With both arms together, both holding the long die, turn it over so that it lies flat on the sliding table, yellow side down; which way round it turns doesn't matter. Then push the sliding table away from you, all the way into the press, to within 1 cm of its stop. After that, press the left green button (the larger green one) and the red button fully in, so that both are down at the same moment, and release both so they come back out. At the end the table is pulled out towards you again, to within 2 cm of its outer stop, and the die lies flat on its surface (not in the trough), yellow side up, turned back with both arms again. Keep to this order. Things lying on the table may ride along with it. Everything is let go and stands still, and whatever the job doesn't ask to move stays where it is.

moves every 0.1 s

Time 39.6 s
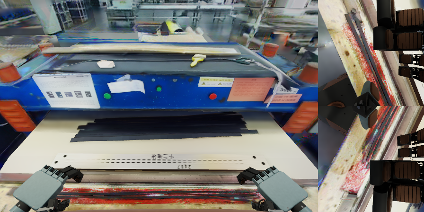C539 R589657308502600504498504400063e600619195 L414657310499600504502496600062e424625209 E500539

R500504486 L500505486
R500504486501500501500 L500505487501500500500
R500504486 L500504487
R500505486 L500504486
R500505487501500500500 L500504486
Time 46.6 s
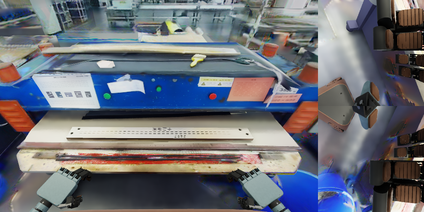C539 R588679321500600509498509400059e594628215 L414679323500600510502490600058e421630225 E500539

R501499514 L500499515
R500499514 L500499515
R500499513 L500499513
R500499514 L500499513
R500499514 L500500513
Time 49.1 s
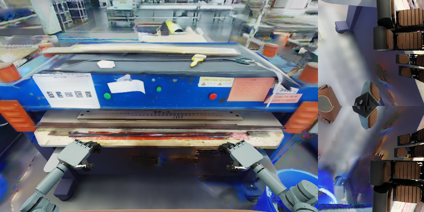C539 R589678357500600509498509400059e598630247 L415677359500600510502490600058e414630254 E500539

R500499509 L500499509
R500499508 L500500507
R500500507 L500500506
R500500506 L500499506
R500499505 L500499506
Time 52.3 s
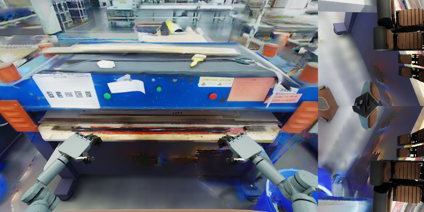C539 R588671362501600510499510400062e598629251 L415671364499600510502490600061e414629257 E500539

R495487500 L504487500
R495488500 L504488500
R496488501 L504488501
R496488502 L504488502
R495487503 L504488502
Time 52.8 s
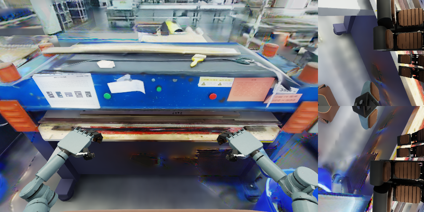C539 R586665363501600509499509400062e596630250 L418664365499600510502490600061e416629255 E500539

R495488503 L504489502
R496489504 L504489504
R496488505 L504488506
R495488506 L504489506
R495489506 L504489505
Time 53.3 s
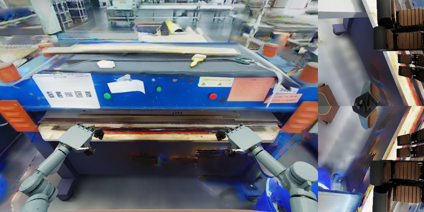C539 R584659365501600509499509400062e594630251 L420658367499600509502491600061e417629256 E500539

R496489506500500500506 L504489506500500500507
R495489507500500500506 L504489507500500500507
R495488507 L504489507
R495488507 L504489506
R495488507 L505489506
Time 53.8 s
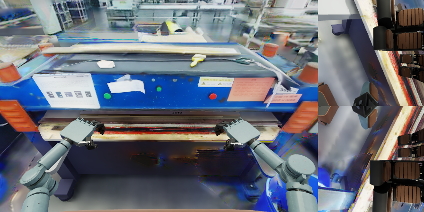C539 R581653369501600509499509400065e592629254 L422652370499600509502491600064e418628258 E500539

R495488507 L504489507
R496489507 L504488507
R496489507 L504489506
R495489507 L504489507
R495489506 L504489507
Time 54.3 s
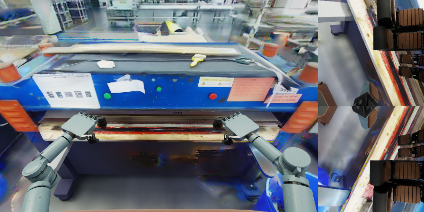C539 R579647372501600509499509400065e590627258 L424646374499600509502491600065e418627261 E500539

R496488506 L504489507
R495488507 L505489507
R495488508 L505488507
R495488507 L504488506
R495489507 L504488506
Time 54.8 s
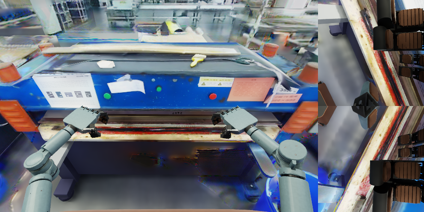C539 R577641376502600509498509400065e588626263 L427640377499600509502491600065e419625264 E500539

R495489507 L504489507
R496489506501499500506 L504489507501500500505
R496488506501499500506 L504489506501500500505
R495488507 L504489506
R495489507 L504489507
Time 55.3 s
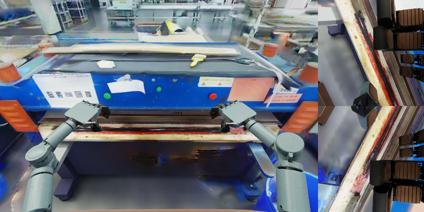C539 R575634380501599510499510401069e587623267 L429634381499600510502490600068e420623267 E500539

R495489507 L504489507
R496489506 L504489506
R496489507 L504489507
R495489507 L504489508
R495489507 L504489507
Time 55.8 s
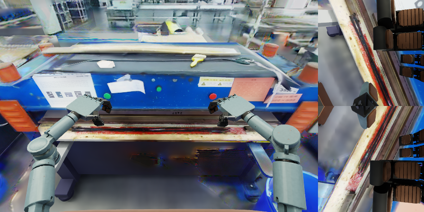C539 R573629383501599510499510401069e585621271 L431629385499599510501490599068e421621271 E500539

R496489507 L504490507
R497492508 L503492508
R498496509 L502495509
R498497508 L501497508
R498496508 L501496508
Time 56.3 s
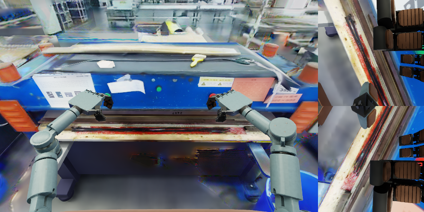C539 R571625387501600510499510400070e584618275 L433625389500599510501490599068e422618275 E500539

R499497507 L501497507
R499497506 L501497506
R499498505 L501498505
R499499505 L501499505
R499500505 L500500505
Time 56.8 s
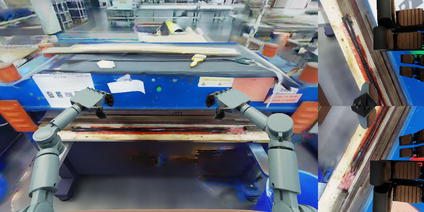C539 R571624390501600510499510400070e584616278 L433624392499599510502490599068e422616278 E500539

R500500504 L500500504
R500500504 L500500504
R500500504 L500500504
R500500503 L500500503
R500500502 L500500503
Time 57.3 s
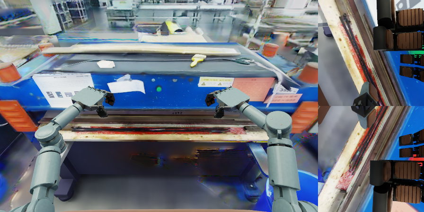C539 R571624392501600510500510400069e585615280 L434624394500599510502490599068e421615280 E500539

R500500502 L500500503
R500500503 L500500502
R500500503 L500500502
R500500502 L500500502
R500500502 L500500502
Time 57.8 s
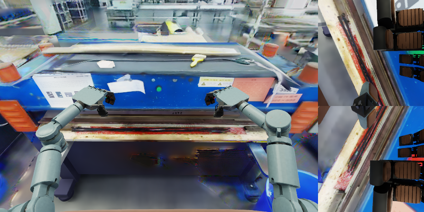C539 R570624394500600510500510400067e585614281 L434624395500599510502490599066e421614281 E500539

R500500502 L500500503
R500501502499500500505 L500500503499500500505
R500500502500500500505 L500500502500500500505
R500500503500500500505 L499500502
R500501503 L500500502
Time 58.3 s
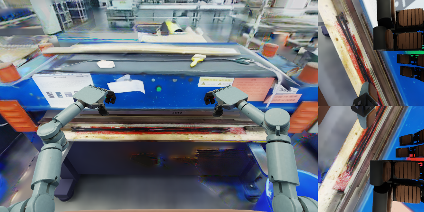C539 R570624395500600509500509400066e585614282 L435624396501599510502490599065e421613282 E500539

L500501502500500500505
R501500500500501500505 L499501501499500500505
R501500500500501500505 L499500500499500500505
R501500500500500499505 L499500500500500500506
R501500500500500499505 L499501500500499500506
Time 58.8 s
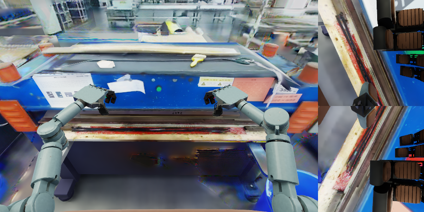C539 R570624395500600509500509400066e585613282 L435623397501600510502490600064e421613282 E500539

R501500501500500500505 L499501500500499500505
R501501500500500500505 L499500500500500500505
R501501500500500500505 L499500500500500501505
R501500500500500500505 L499501501500500501505
R501500500500500500505 L499501501500500500505
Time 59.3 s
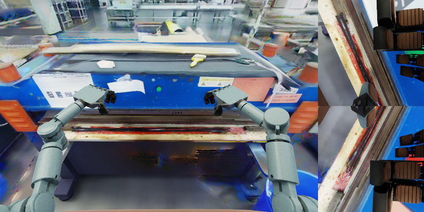C539 R570624395500600509500509400066e585613282 L435623397501600510502490599064e421613282 E500539

R501500501500500500505 L499500500500500500505
R501500495500500500505 L499500494500500500506
R501501488500501499505 L499501488500500500506
R500501486 L499502486
R499501486 L499501487
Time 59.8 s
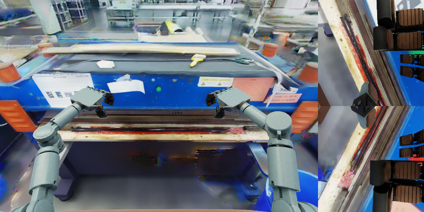C539 R571624391502600510499510400071e584616279 L433624392500600510502490600070e421616279 E500539

R500502487 L499502487
R501503487 L499503487
R502504487 L498504487501500501500
R502504487 L498504487
R503508490501500500508 L497508490500500500507
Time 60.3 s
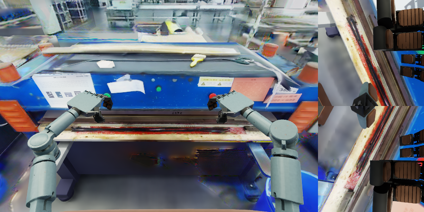C539 R572626384502599510499510401073e584620273 L432626386499599511502489599072e422620273 E500539

R505511494501500500508 L495511494500500500507
R505512495 L494512495
R505511495 L495512495
R505511496500500500512 L495512496500500500513
R505512496501500500512 L494512496500500500513
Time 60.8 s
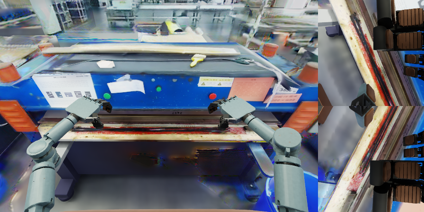C539 R574631382502599511499511401086e586622269 L430631383499599511502489599085e421622270 E500539

R506513496500500501505 L494512496500500500505
R506513496 L495512496
R506512496 L495513496
R506513495501500500500 L494513496
R506513495 L494512496501500500500
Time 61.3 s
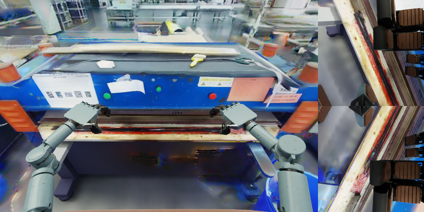C539 R577638380501599512499512401088e590625265 L427638381499599512502488599087e420623268 E500539

R506512496 L495511496
R505512496500500500512 L495512496500500499512
R505512496500500500512 L494512496500500499512
R506513496500500500506 L494512496500500500506
R506513496 L494512496
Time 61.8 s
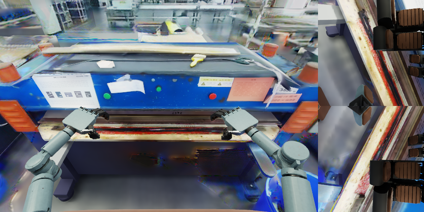C539 R580645378502599513499513401099e593626262 L424644379499599513502487599098e419624266 E500539

R506513495 L494513496
R506512496 L495513496
R506512496 L494512496
R505512496501500501500 L494511497501500500500
R505512496501500501508 L495512497501500500508
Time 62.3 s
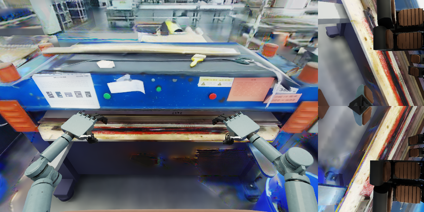C539 R583651376501599514499514401101e595627260 L421650377499599514502486599100e417625265 E500539

R505512496500500501508 L495512496500500499507
R506512496 L494512496
R506512495 L494512496
R505512496 L495511496
R505512496500500500506 L495511496501500500507
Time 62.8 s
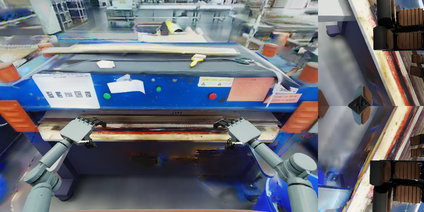C539 R586657374501599515499515401106e597628259 L418657375500599515502485599105e416626264 E500539

R505512496500500500506 L494513496501500500507
R505512496 L495513496
R505512497 L495511497
R503512498 L496512498
R502513498 L498514498
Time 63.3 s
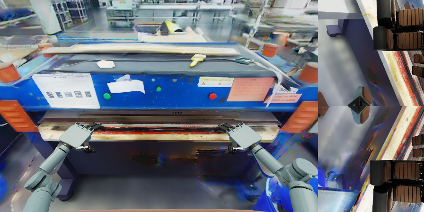C539 R589664372501599514499514401110e599627258 L415664374499599515502485599109e414626265 E500539

R501514498 L499514499
R501513499 L499512499
R501513499 L499513499
R500513499 L500514499
R499512499 L500512499
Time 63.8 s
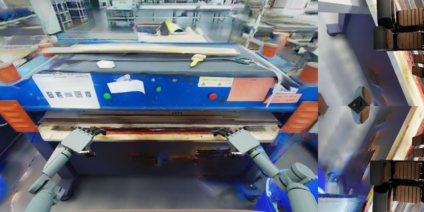C539 R589672371501599514499514401110e600627260 L415671373499599515502485599109e413625267 E500539

R500510499 L500509499
R500508498 L500508498
R500507498 L500507498
R500506498 L500506499
R500505492 L500504493
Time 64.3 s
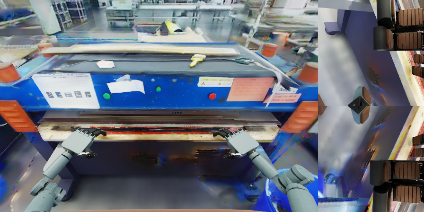C539 R589673371500599515499515401111e601626260 L415673373500599516502484599110e412625268 E500539

R500504487 L500503487
R500503485 L500503485
R499502485 L500502485
R499502485 L500502485
R499502486 L500502486
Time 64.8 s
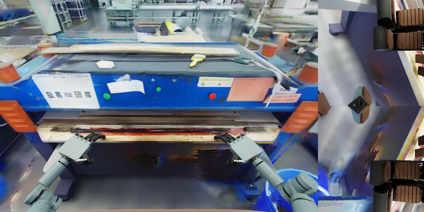C539 R590674364502599515498515401116e599629253 L414674365499599516502484599115e413628261 E500539

R499502486 L500502486
R499502486 L500502487
R499502486 L499502486
R499502486 L500501486
R499501485 L500501485
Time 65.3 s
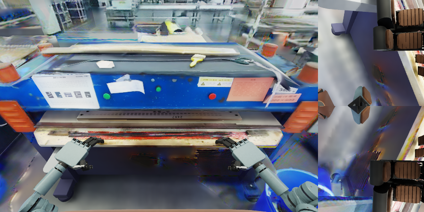C539 R590675357502599515498515401116e598630246 L414675358499599516502484599115e415630254 E500539

R499502485 L500502485
R499502485 L500502486
R499502485 L500502486
R499502485 L500502486
R499502487 L500501487
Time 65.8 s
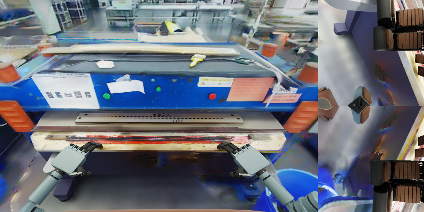C539 R590675349502599515498515401116e597631239 L414675351499599516502484599115e417631247 E500539

R499502486 L500501486
R499502485 L500502485
R499502485 L500502486
R499501486 L500502486
R499502486 L500502486
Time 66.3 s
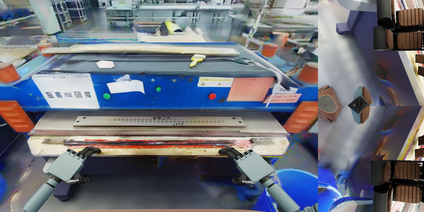C539 R590675342502599515498515401116e596631232 L414675343499599516502484599115e418631241 E500539

R499502485 L500501485
R499502485 L500501485
R499502486 L500502486e506499493
R499502486 L500502487e506499494
R499502485 L500502486
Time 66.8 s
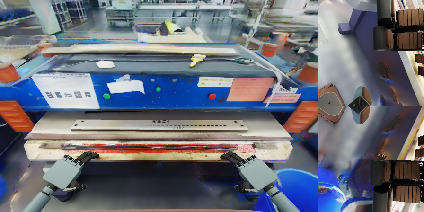C539 R590676335502599516498516401116e595630226 L413675336499599516502484599116e420631236 E500539

R499502485 L500501486
R499501485 L500501485
R498502485 L500502485
R498502485 L500502486
R499501486 L500502486
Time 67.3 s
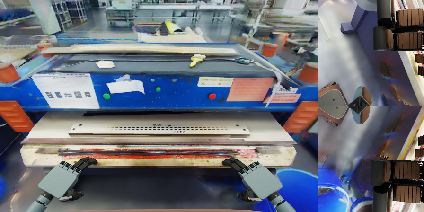C539 R590676327502599516498516401116e594629219 L413676329499599516502484599116e422631231 E500539

R499502486 L500502486
R499502486 L500501487
R499502486 L500501486
R499502485 L500502485
R499502485 L500502486
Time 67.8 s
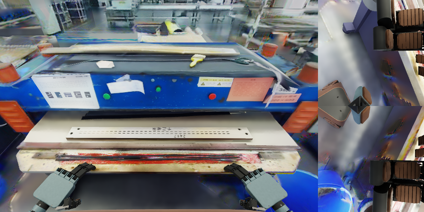C539 R590676320502599516498516401116e593627214 L413676321499599516502484599116e423630225 E500539

R499502485 L500501486
R499502485 L500502485
R498502485 L500502485
R498502486 L500501487
R499501486 L500501487
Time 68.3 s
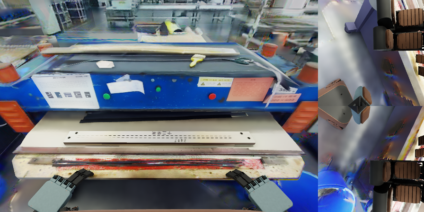C539 R590676313502599516498516401117e591625209 L413676314499599516502484599116e424629221 E500539

R499501486 L500502486
R499502485 L500502485
R499502485 L500501486
R499502485 L500502486
R499502485 L500502485
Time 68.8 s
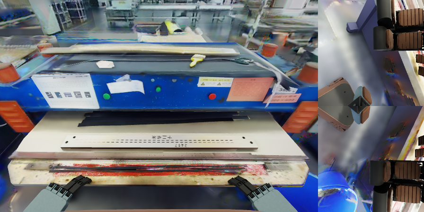C539 R590677305502599516499516401117e590623204 L413677307499599516502484599116e425627216 E500539

R499502485 L500501485
R499502487 L500501487
R499502486 L500501486
R499502485 L500501486
R498502485 L500502486
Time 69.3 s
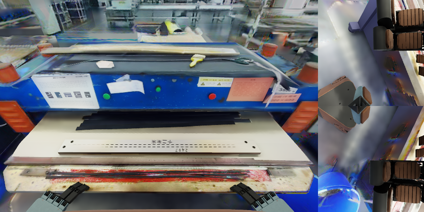C539 R590677298502599516499516401117e589620200 L413677299499599516502484599116e425625212 E500539

R498501485 L500502485
R499501485 L500501485
R499502485 L500501486
R499502485 L500502486
R499502486 L500502487
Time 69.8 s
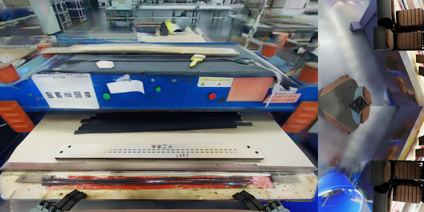C539 R589677290502599516499516401117e588618196 L413677292499599516502484599116e426624207 E500539

R499502486 L500501486
R498501486 L500501486
R498502485 L500501486
R499502486 L500501486
R499501486 L500501486
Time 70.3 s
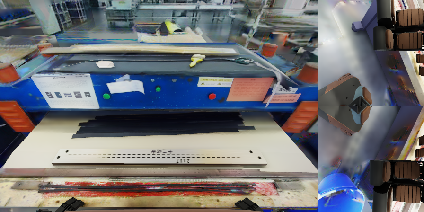C539 R589678283502599516499516401117e587615193 L413678285499599516502484599116e426622204 E500539

R499502485 L500501486
R499502489 L500502490
R499495496 L500495497
R499489499 L500489501
R499487501 L500487501
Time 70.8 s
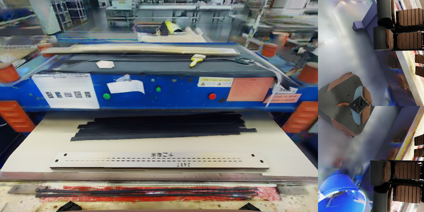C539 R589675280501599515499515401113e587613190 L414675282500599515503485599113e427620201 E500539

R499487501 L500487501
R500487501 L500487502
R500487502 L500487502
R500487503 L500487502
R500488502 L500488502
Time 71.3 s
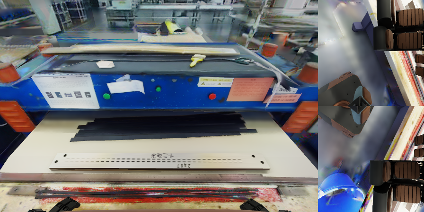C539 R589668281501599514499514401113e585610187 L414668283500599515503485599113e429618200 E500539

R500488503 L500489503499500501500
R500488504498500500500 L500488504498500500500
R499487505 L500487505497500500500
R500487505498500499500 L500488505
R500491504 L499491504499500501500
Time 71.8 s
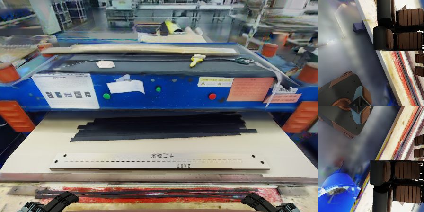C539 R589661283501599511499511401113e585608185 L414661285500599512503488599113e431617199 E500539

R499492503499500500500 L499492503
R500496502 L500496502e497497494
Le497498495
hold
hold
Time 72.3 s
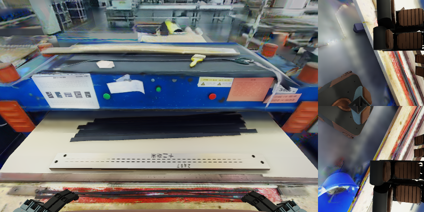C539 R589660284501599511499511401113e585608185 L414660286499599511502489599113e431616198 E500539

hold
R499500505 L500500506499500500500
R499499511 L500499512
R500499514 L500498514
R500499515 L500499514
R500499514 L500499513
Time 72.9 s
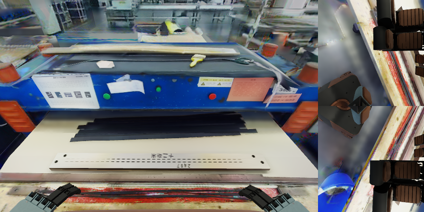C539 R588660290501600510498510401113e586610187 L414660292500600510502490600113e430618201 E500539

R500499514499500500500 L500499513
R500499514 L500499514
R500498513 L500499513499500500500
R500498513 L500499513e495504503
R500499514 L500499514
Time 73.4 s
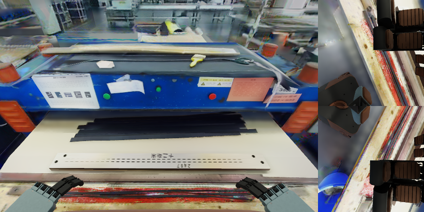C539 R588659297501600509498509400113e587614191 L414659299500600509502491600113e428621204 E500539

R500499514 L500499513
R500499515 L500499514
R500499515 L500499514
R500498514 L500499514
R500499514 L500499514
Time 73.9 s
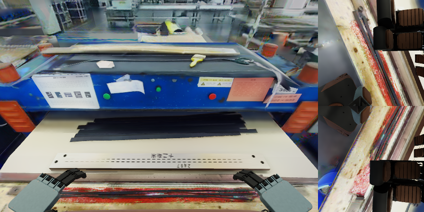C539 R588659305501600509498509400113e589618196 L414659307499600509502491600113e427624209 E500539

R500499513 L500499513
R500499513499499500500 L500499513500500500500
R500499514 L500498514
R500498515 L500498514499500500500
R500499514 L500499514
